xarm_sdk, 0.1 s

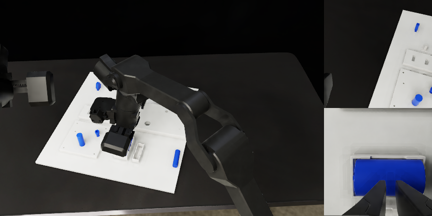R 388 58 63, 7 18 -98, 95 -31 1, 7. L 357 253 287, 78 1 -63, 0 -100 -2, 86. Camera -120 -10 716, 68 -5 -73, -8 -100 -1
right.set_servo_cartesian([387.9, 58.2, 62.9, 179.5, -11.0, 72.3])
right.set_gripper_position(72)
left.set_servo_cartesian([356.5, 252.9, 286.8, -178.5, -50.9, -0.9])
left.set_gripper_position(849)

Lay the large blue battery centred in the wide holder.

right.set_servo_cartesian([387.9, 58.1, 62.8, 179.4, -11.1, 72.3])
right.set_gripper_position(8)
left.set_servo_cartesian([356.6, 252.9, 287.1, -178.5, -51.0, -0.9])
left.set_gripper_position(850)
